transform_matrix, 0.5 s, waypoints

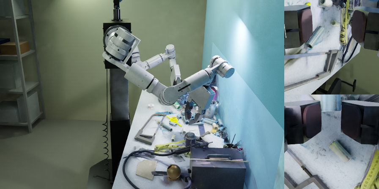R 439 -281 114, -18 29 -94, 35 -87 -34, 24. L 432 22 159, -4 -88 -47, 2 -47 88, 57. Base. Camera -11 -1866 884, 9 94 -34, 100 -9 0
right matrix: 0.917 0.355 -0.185 0.439 0.396 -0.870 0.295 -0.281 -0.056 -0.343 -0.938 0.114; gripper: 0.024
left matrix: 0.999 0.025 -0.036 0.432 -0.020 -0.474 -0.880 0.022 -0.039 0.880 -0.473 0.159; gripper: 0.057
base: 0.000 0.000 0.000

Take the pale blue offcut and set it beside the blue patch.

right matrix: 0.994 0.090 -0.053 0.417 0.101 -0.681 0.726 -0.184 0.030 -0.727 -0.686 0.119; gripper: 0.023
left matrix: 0.998 0.062 -0.019 0.436 0.003 -0.332 -0.943 -0.062 -0.064 0.941 -0.332 0.143; gripper: 0.060
base: 0.000 0.000 -0.002
